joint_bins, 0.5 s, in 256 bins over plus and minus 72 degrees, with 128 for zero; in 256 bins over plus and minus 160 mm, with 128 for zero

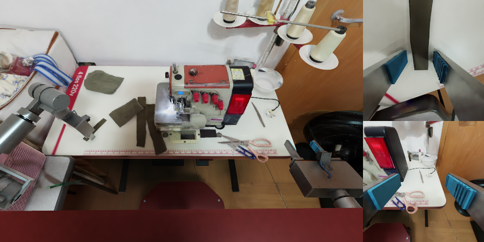R joints 47 -95 81 122 -33 -14 -154, 264 -387 184, 92 -1 -39, -1 -100 -1, 74. L joints -110 -69 121 -87 -28 94 3, 391 415 12, 0 0 -100, -52 -86 -1, 43. Torso joints 194. Base. Head 0 60. Camera 61 -1 709, 49 0 -87, -1 -100 0

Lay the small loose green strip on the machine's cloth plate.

128 128 128 128 128 128 128 255 128 128 128 128 128 128 128 0 128 128 128 128 128 128
